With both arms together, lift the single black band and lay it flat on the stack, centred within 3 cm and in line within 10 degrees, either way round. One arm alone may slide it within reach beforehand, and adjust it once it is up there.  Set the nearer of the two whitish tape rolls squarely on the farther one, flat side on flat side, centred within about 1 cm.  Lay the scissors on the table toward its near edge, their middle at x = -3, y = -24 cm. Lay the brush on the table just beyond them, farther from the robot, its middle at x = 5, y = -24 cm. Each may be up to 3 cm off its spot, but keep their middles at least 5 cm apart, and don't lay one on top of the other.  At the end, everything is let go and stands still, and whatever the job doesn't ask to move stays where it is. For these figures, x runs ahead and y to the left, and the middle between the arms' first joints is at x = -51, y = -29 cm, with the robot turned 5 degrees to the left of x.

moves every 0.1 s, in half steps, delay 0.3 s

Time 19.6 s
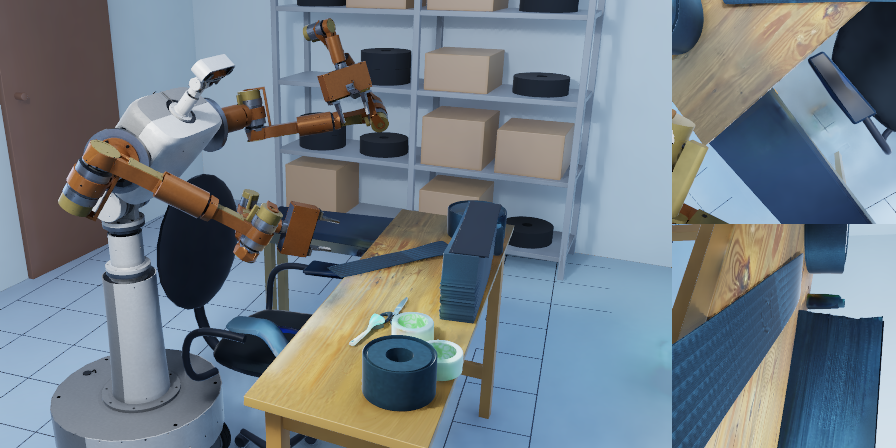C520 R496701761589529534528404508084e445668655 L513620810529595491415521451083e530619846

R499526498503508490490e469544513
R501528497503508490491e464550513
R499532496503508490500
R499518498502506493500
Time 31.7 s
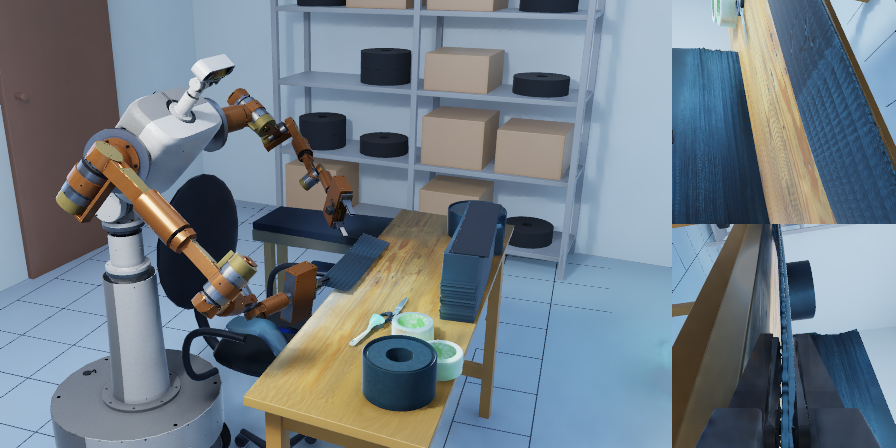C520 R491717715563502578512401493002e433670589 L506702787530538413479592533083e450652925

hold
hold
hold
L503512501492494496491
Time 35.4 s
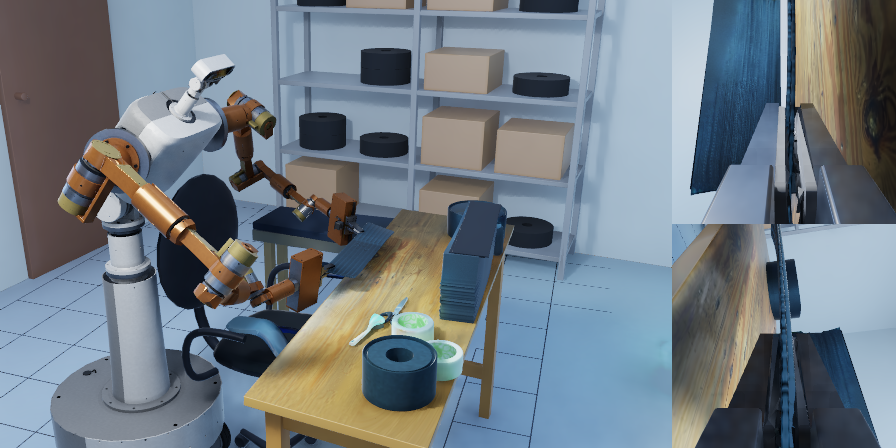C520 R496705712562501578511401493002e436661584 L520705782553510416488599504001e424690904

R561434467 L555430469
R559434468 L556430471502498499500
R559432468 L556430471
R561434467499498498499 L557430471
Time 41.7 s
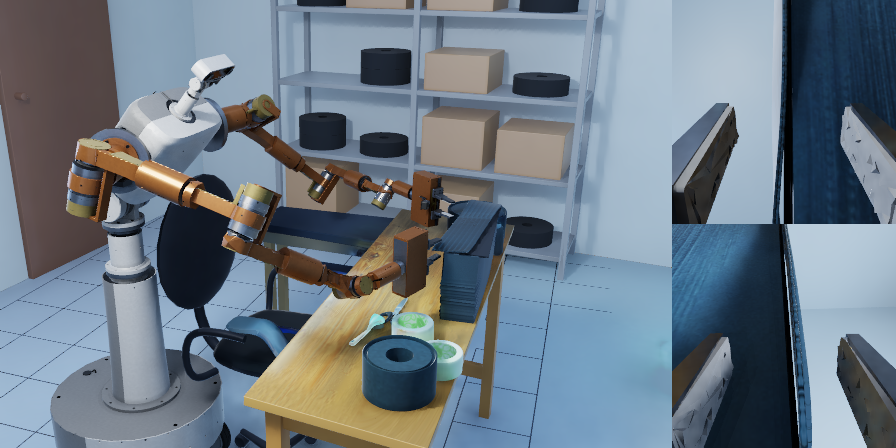C520 R563677677568496574499400496036e449636592 L584675748556502417498600501036e492686875

R481498507
R476498509
R483498506e497492491
R494498500500500500464e502492499
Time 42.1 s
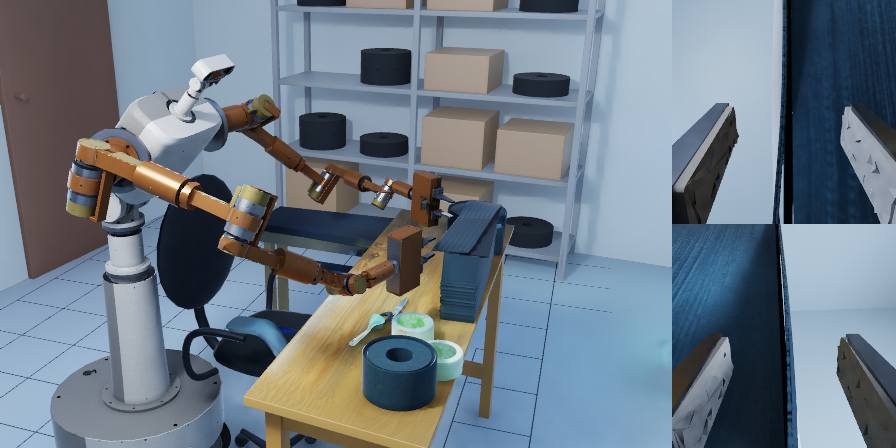C520 R559676679568496574499400496036e447636589 L584675748556502417498600501036e492686875

R499498503500498500464
R499498503500500500484
hold
hold
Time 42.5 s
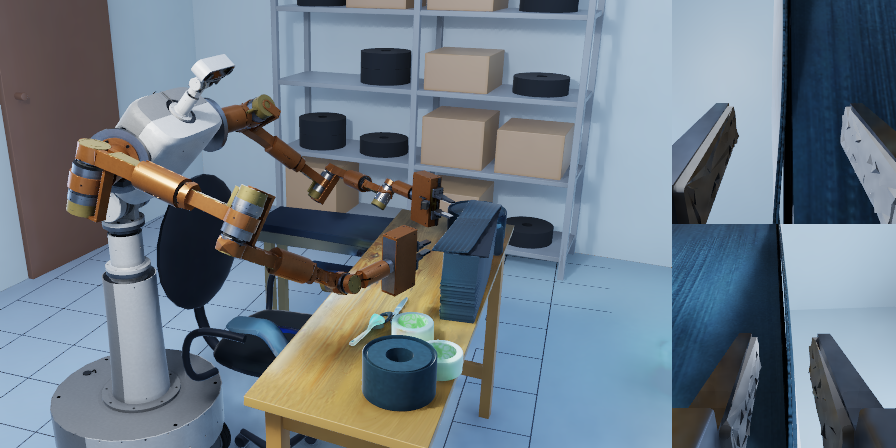C520 R558676679568496574499400495000e447636587 L584675748556502417498600501036e492686875

hold
R511500496
R521500493
R525500493
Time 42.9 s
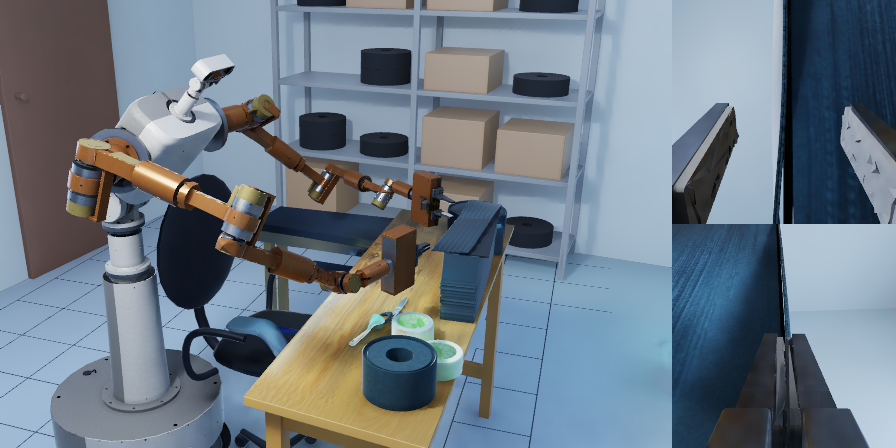C520 R557676679568496574499400496000e447635588 L584675748556502417498600501036e492686875

R526500495
R525500493
R525500493
R518500496
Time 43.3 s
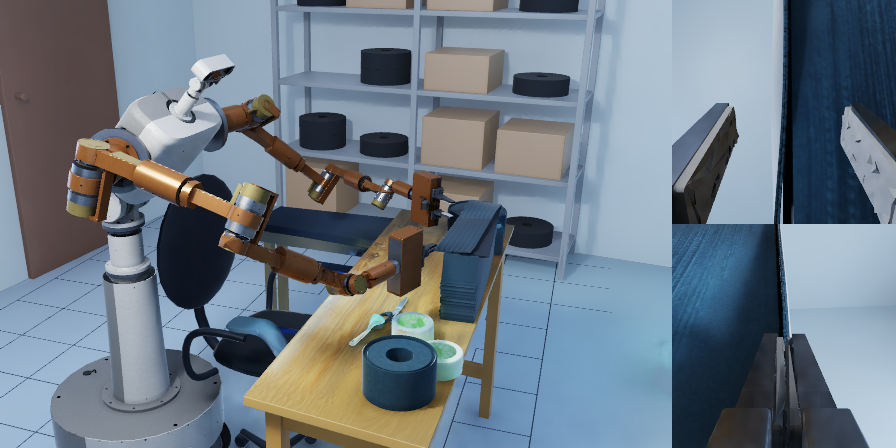C520 R562676677568496573499400495000e449635591 L584675748556502417498600501036e492686875

R510500498
R496494499500500500514 L497494503
R485488501500500500507 L495488508
R469464496504504505507 L485466518
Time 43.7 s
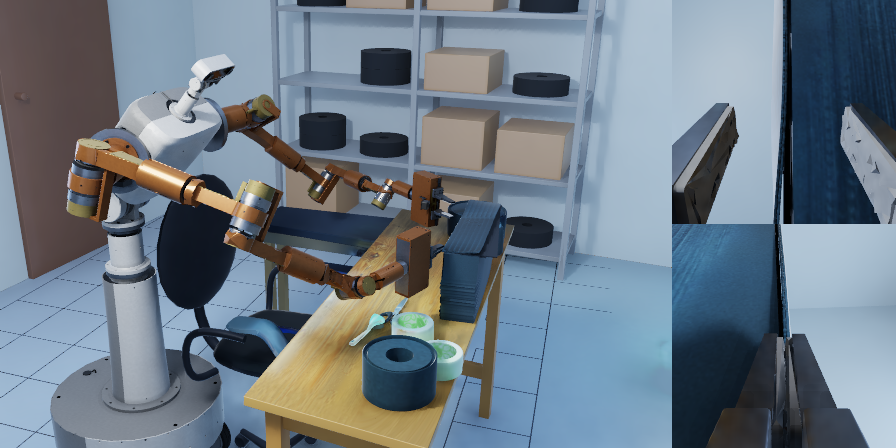C520 R566676676568496574499400496000e450635593 L584675748556502417498600501036e492685876

R458444490505508509508 L477450530
R448424485510514516519 L471436538
R451426482514520521516 L469428543
R462448488512512517500 L482456526
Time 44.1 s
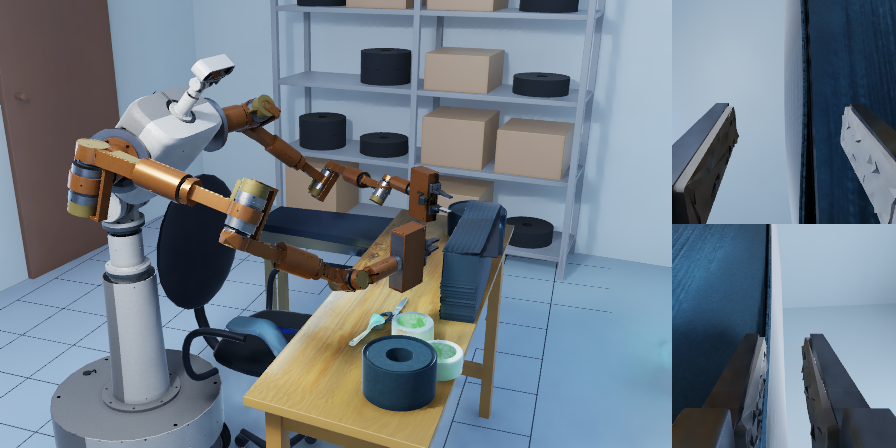C520 R560670676570497572502400494015e446632586 L580669751556502417499600501036e492682880

R464458494513510519513e491416480 L485464523
R475468496507510512513e501412496 L488476515
R468452494508514516500 L484464521
R466454493514520522506 L482462521
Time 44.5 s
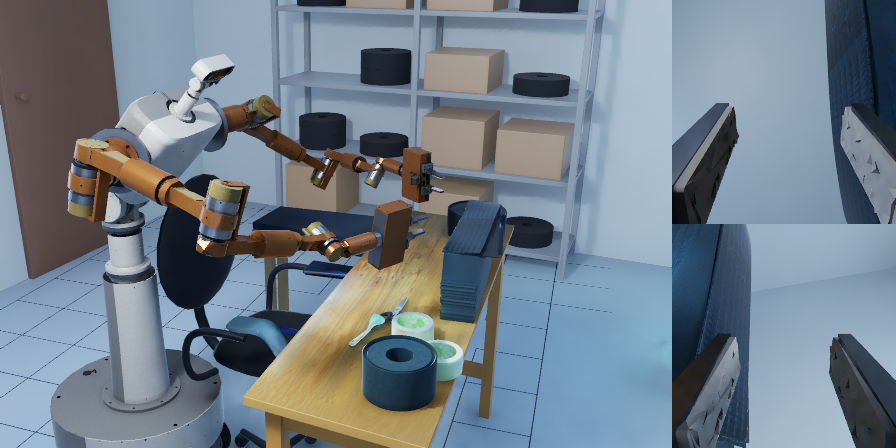C520 R552659673577501564512402486036e439627574 L576658757556502417499600501036e492675888

R472458493515522524506 L486466520
R485478499507512514500 L493484509
R495490504 L497496503
hold
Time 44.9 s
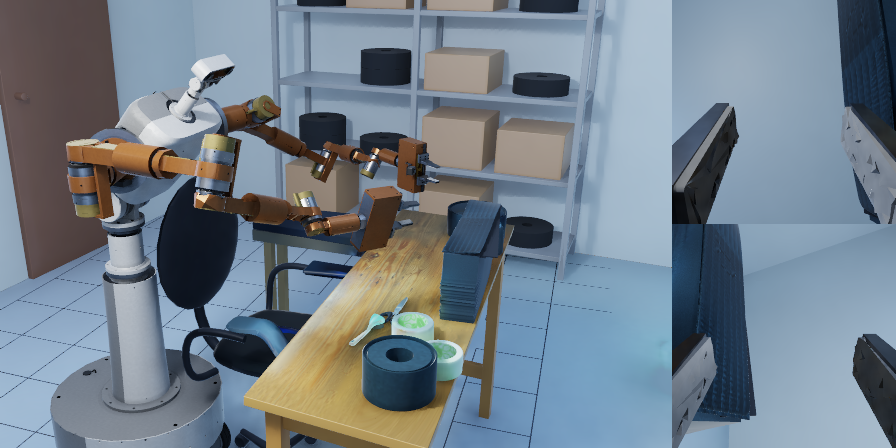C520 R546650671585508552525407474049e439605574 L573651761556502417499600501036e492669894

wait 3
R504496501502502499500e503504501
R523484498510510498500e509514507
R546470492522520501500e516528515
R564464483530530502500e523542522
